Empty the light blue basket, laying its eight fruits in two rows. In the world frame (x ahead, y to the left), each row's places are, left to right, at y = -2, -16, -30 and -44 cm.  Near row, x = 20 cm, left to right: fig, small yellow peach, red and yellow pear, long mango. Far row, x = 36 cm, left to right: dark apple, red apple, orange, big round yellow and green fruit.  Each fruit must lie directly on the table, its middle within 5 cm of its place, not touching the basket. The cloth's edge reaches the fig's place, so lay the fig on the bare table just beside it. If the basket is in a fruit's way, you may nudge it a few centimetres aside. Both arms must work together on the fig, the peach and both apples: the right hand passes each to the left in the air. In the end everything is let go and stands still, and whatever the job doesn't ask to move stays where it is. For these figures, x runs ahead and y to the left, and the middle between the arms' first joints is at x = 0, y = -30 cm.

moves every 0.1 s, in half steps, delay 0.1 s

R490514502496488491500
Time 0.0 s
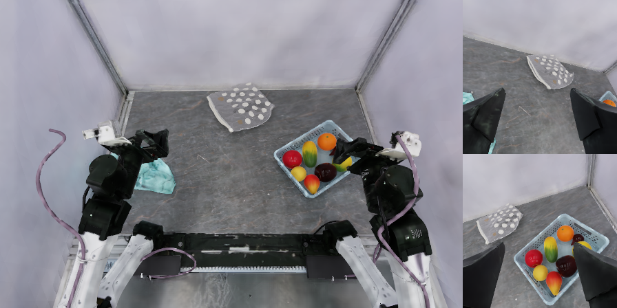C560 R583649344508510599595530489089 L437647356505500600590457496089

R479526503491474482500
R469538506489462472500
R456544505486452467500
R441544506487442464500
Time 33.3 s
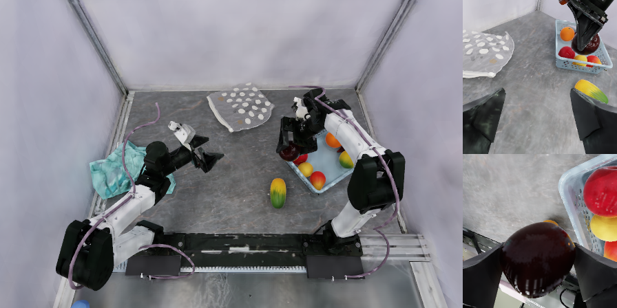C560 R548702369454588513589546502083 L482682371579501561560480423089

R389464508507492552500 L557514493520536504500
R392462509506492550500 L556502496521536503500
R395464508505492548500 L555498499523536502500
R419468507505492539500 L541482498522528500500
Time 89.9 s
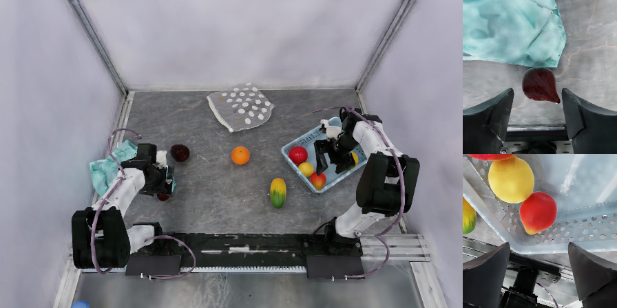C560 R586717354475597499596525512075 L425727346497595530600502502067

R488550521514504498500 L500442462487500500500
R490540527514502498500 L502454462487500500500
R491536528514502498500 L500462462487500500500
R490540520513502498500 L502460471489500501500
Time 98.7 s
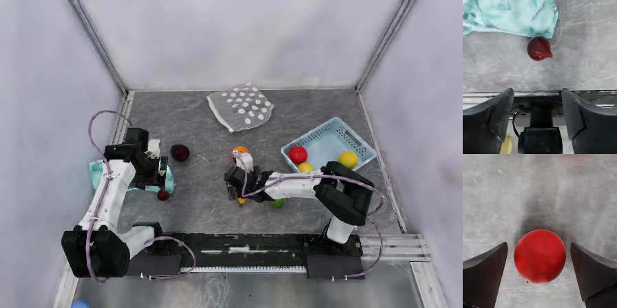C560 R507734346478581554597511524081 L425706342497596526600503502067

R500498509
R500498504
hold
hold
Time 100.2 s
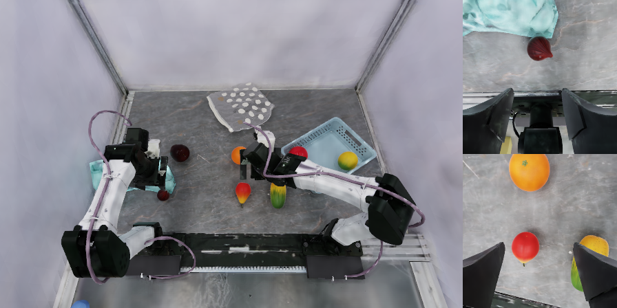C560 R521707355478576561597521509088 L425706342497596526600503502067

R565512502485496505500
R560508505488494508500
R557498513490494511500
R568498521492496515500
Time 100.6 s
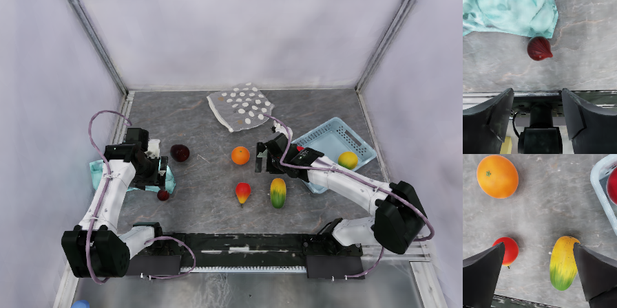C560 R533709358480580557597523502088 L425706342497596526600503502067

R554494521495496513500
R547494520496494515500
R544492523497492517500
R555490532498496519500
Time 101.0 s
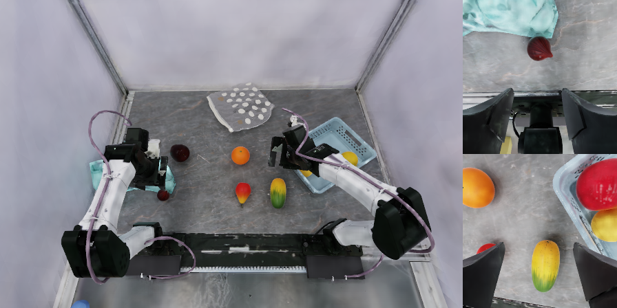C560 R545711363480582554596526495088 L425706342497596526600503502067

R549490528501496517500
R543492526501494517500
R542494529500492518500
R552496535500494518500
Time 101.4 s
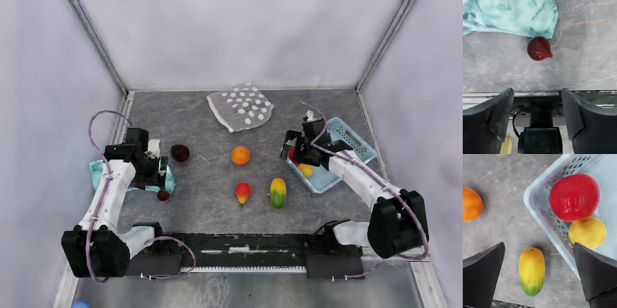C560 R555711367480582554595531489088 L425706342497596526600503502067

R547496533501494515500
R532488531503492516500
R520476533508488516500
R520472537510490515500
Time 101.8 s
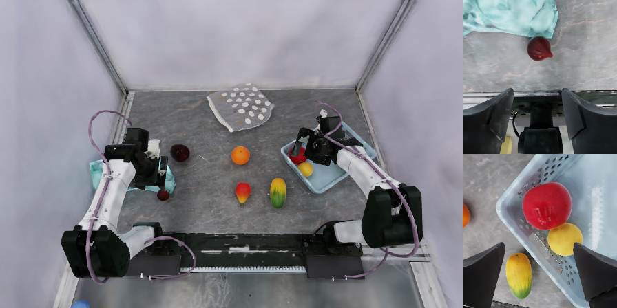C560 R566714371479583551592535482088 L425706342497596526600503502067

R517472536510492513500
R511472532510490511500
R505472529510490511500
R504472527510490511500
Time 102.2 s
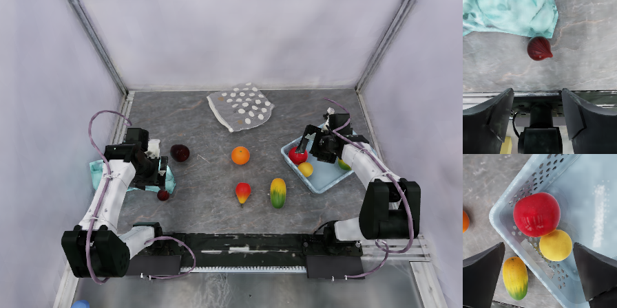C560 R571714374477583551590538480088 L425706342497596526600503502067

R503472525509492509500
R504474522509492509500
R505474524509492509500
R501474522509492509500
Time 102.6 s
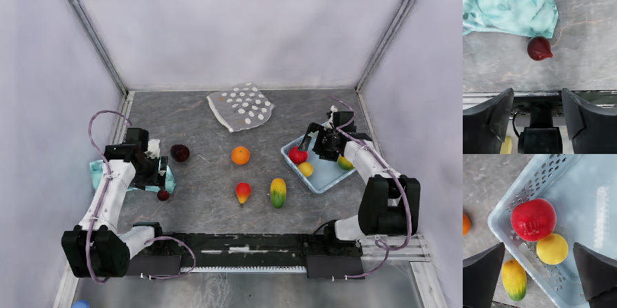C560 R574714375476583551590539479088 L425706342497596526600503502067

R498474519509492509500
R490474516508490507500
R489472514510490506500
R489474514510490506500
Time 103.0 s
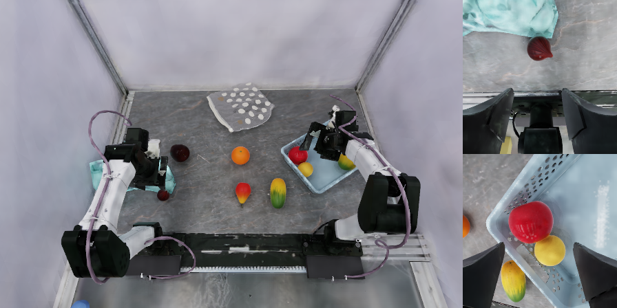C560 R575714376475582551589540479088 L425706342497596526600503502067

R489474514508490507500
R491476513508492507500
R494482510506494504500
R496494500
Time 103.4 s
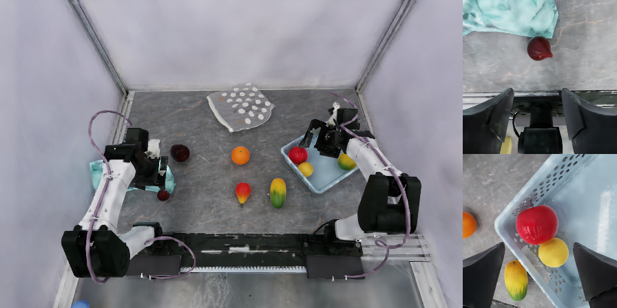C560 R574711378472580553589542483088 L425706342497596526600503502067

R498502496
hold
hold
hold
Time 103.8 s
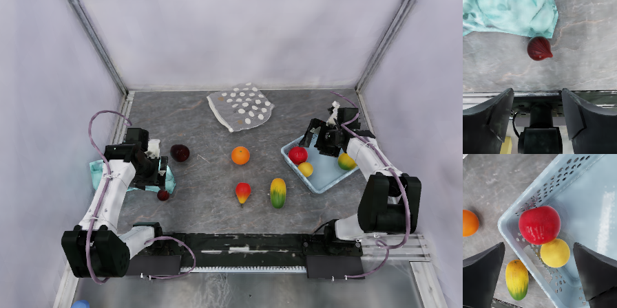C560 R573711378470579553589543485088 L425706342497596526600503502067

hold
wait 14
R492518515490490502500
R484536527479478503500
R473560526469466504500
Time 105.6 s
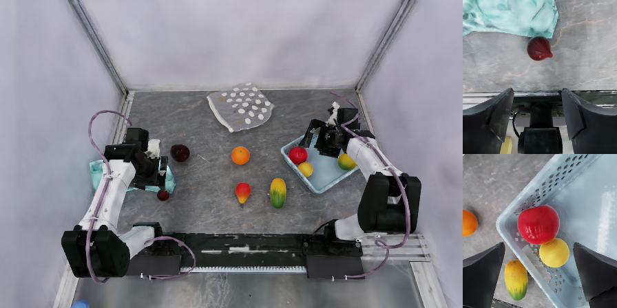C560 R574712378471580552589543485088 L425706342497596526600503502067

R462570518465458505500
R463552497474464506500
R459542488483474506500
R460532490492482506500
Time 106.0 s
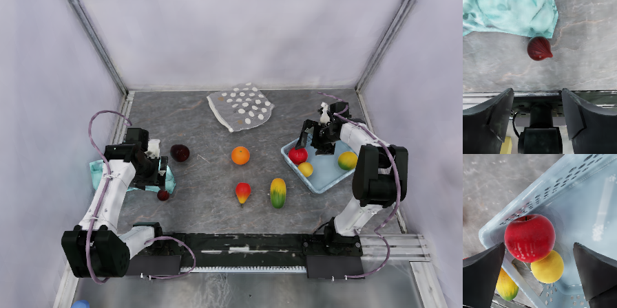C560 R572723382465587535591541489088 L425706342497596526600503502067

R461532496496488506500
R463540497496490506500
R467542496496492506500
R471536498496494506500
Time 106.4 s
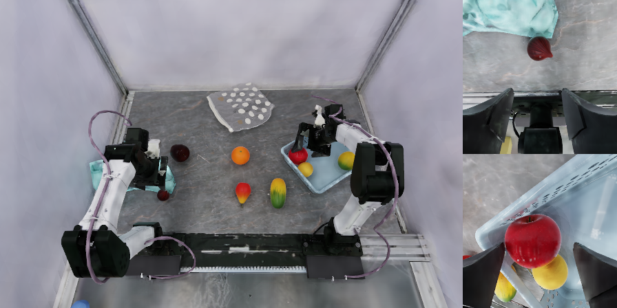C560 R569726381464587532591541493088 L425706342497596526600503502067

R474530501498494505500
R476530500495496504500
R475530499495496504500
R474530497495496504500
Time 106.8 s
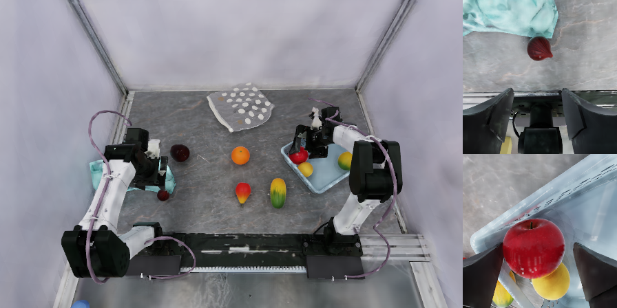C560 R568729381463587532591541495088 L425706342497596526600503502067

R479526497495498504500
R481520498495498504500
R484516499495500504500
R485514496495500504500
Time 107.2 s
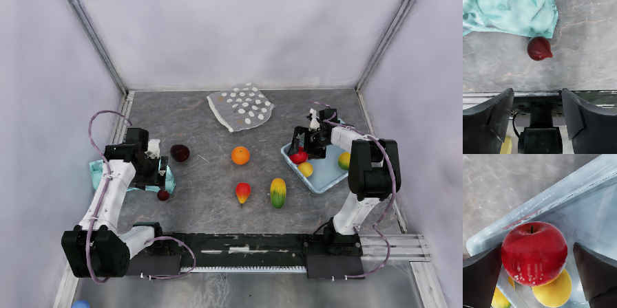C560 R567731382462587532591541496088 L425706342497596526600503502067

R485514496494500505500
R484514494493498503500
R487512495493498503500
R488504497
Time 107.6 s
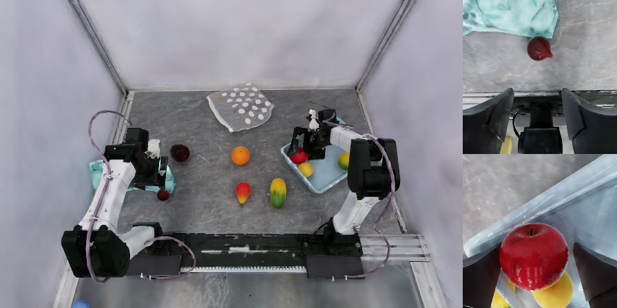C560 R566733381462587531591541495088 L425706342497596526600503502067

R494496501
R495494503
R496494502
R496494502
